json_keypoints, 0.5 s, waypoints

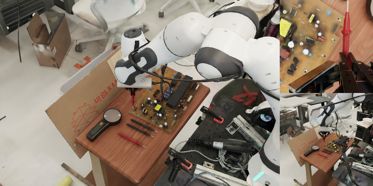R 623 77 79, 0 2 -100, 71 70 2, 9. Camera -7 684 1165, 43 -45 -78, -72 -70 0
{"arm": {"points": [622.8, 74.4, 198.5, 612.5, 66.6, 78.3, 633.5, 87.0, 78.7]}}

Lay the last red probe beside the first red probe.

{"arm": {"points": [542.7, 156.3, 206.0, 541.5, 146.4, 86.0, 543.7, 166.3, 86.0]}}
